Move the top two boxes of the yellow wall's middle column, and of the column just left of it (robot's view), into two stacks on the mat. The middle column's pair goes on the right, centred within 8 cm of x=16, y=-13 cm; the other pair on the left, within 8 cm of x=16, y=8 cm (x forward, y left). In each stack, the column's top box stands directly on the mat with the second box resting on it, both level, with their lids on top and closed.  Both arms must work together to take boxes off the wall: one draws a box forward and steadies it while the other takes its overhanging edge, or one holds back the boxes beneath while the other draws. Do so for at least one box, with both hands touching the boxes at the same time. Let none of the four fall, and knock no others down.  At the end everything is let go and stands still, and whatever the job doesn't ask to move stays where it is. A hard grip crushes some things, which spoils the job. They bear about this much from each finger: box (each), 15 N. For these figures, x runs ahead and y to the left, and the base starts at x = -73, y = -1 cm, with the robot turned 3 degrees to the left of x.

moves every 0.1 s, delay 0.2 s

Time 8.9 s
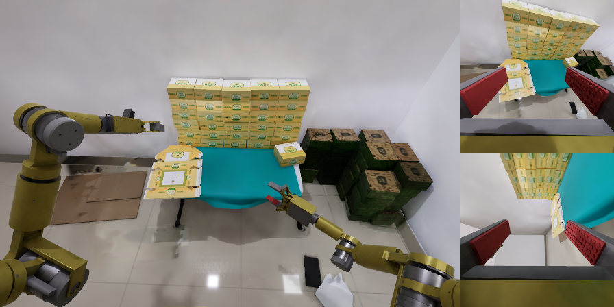C545 R538691390424501565501600499084e605628288 L435620402532562572595477478085e394624293 E500545

B518507496
B518507495
B518508495
B517508495
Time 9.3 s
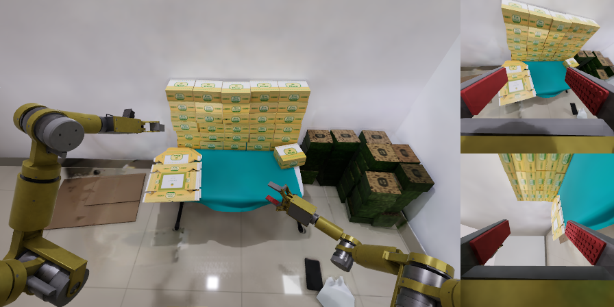C545 R536691391424501565501600499084e603629289 L433621403532562571595477477085e393624294 E500545

B517508495
B517507495
B517507496
B518507495
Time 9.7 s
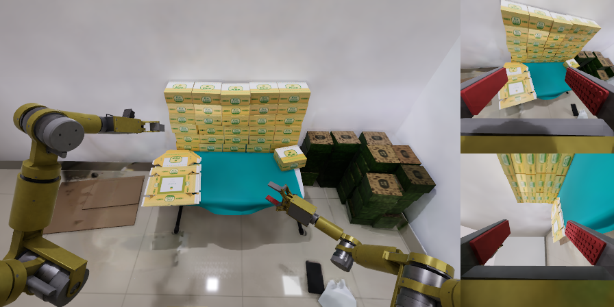C544 R538693395424501566501600499084e605630293 L435622407532562571595477477085e394626298 E500545

B518507495
B518507495
B518507495
B517507495
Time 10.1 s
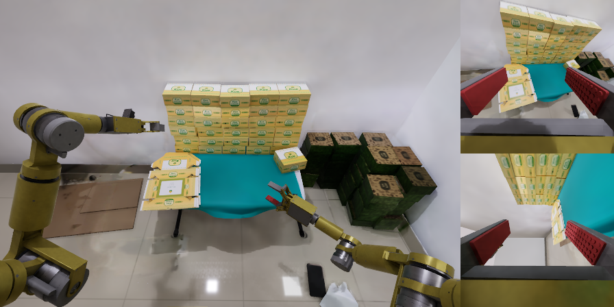C545 R536689390424501565501600499084e603626288 L432618401532562572595477478085e392622292 E500545

B517507495
B517507496
B517507496
B518507495
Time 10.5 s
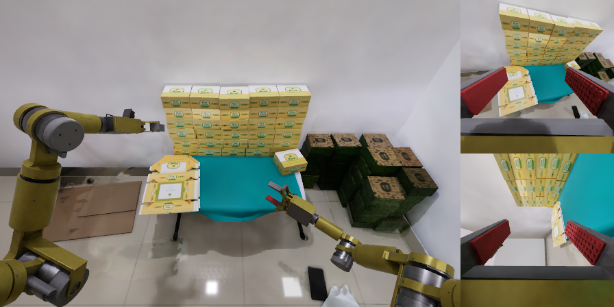C544 R536686389424501565501600499084e603623287 L433615401532562571595477477085e392619292 E500545

B518507495
B518508495
B517508495
B517508495
